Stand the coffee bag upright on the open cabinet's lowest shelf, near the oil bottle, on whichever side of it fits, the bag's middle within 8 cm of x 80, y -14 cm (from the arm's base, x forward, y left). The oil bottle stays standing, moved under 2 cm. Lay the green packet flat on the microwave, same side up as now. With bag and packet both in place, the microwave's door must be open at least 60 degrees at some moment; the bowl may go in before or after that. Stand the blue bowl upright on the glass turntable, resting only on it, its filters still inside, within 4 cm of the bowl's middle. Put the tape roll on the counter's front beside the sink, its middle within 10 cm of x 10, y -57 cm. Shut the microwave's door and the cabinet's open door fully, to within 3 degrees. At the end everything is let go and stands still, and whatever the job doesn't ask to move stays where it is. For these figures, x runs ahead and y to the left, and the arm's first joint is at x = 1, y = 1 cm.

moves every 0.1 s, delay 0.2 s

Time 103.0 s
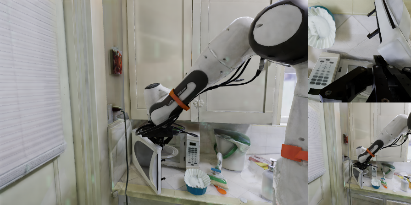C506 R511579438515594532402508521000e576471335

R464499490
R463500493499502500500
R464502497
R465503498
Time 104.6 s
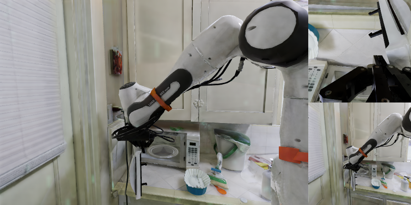C506 R490577428516593534403508523000e567472337

R488505502497501501500
R489505503497502501500
R489505503497501501500
R490505503
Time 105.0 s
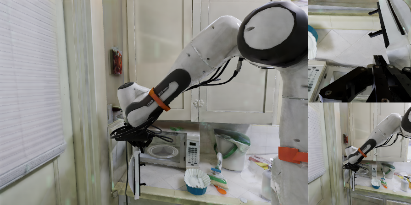C506 R488577427516593534403508524000e566472337

R493504503
R496503502
hold
hold
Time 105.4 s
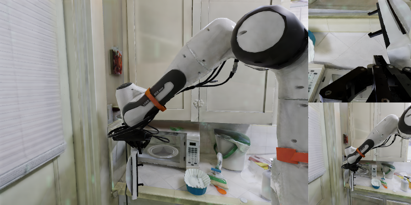C506 R486579428515594532403507525000e564473338

R502498499
R503498499
R503498499
R503498499
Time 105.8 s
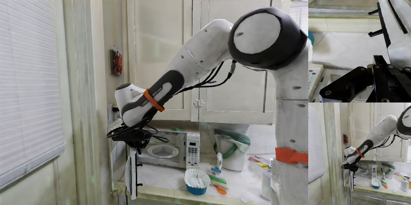C506 R485579428515594531403508524000e563473339

R503498499
R503498499
R502498499
R502499498
R502500498
R501501498
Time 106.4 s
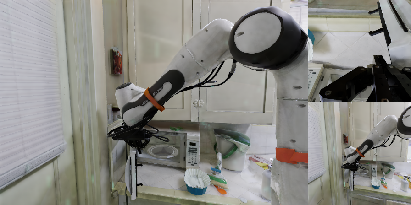C506 R485578428515594531403508524000e564473339

R501502498
R501502498
R501502498
hold
hold
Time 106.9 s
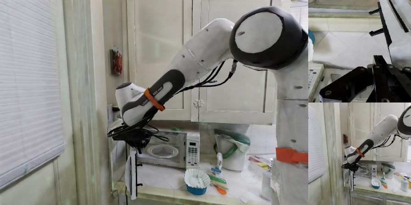C506 R486579428516594531403508524000e564473338

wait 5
R508494502
R517488503
R529488502501495497514
R539489501501490493505
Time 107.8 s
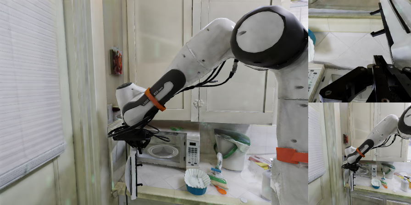C506 R487578428515594531403508524000e565473338

R544497498501484489509
R546504497502481486500
R545508497502479484511
R543510497502477484506
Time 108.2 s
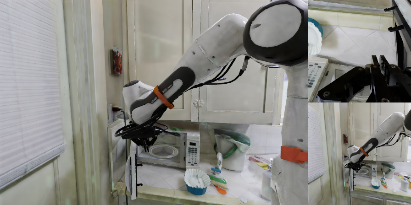C506 R495576428517593532402513515009e570471335

R542510498502476484511
R541510500502476485507
R540509501502476486511
R539509501502476486507
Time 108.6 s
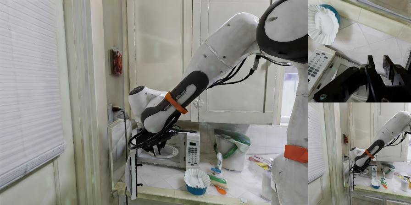C506 R508580426525590537404529494021e576470333

R538509500502475486511
R538509500502475486506
R538510499502475486510
R538510499502475486505
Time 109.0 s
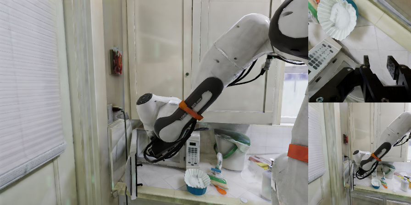C506 R519584425529586543414543473034e581470330

R538513498502476486509
R538516497502476486500
R539521494501476486506
R539525493501476486500
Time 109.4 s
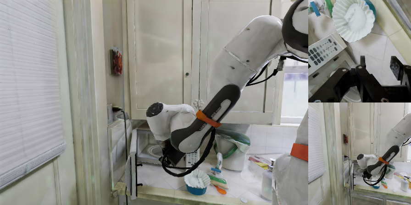C506 R531590424530580551432556452046e586470327

R539531490501476486500
R539535489501476485500
R534537491500479487500
R528537494500483490500
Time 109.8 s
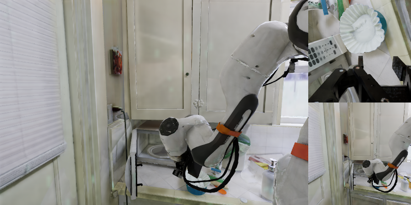C506 R543600420530576558455565439048e588470326

R517534501500489494500
R510531506500494497500
R503522509501497499500
R500513511
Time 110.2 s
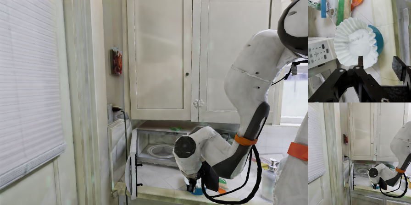C506 R551610416528573562470568433048e586470328

R497506513
R495501514
R495499514
R495499513
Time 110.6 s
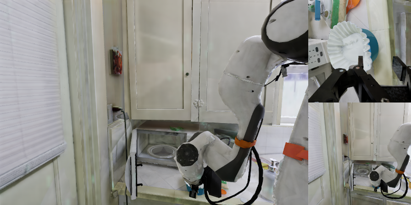C506 R552614416528573562471568433048e582470332

R497500511
R498501507
R499501503
hold
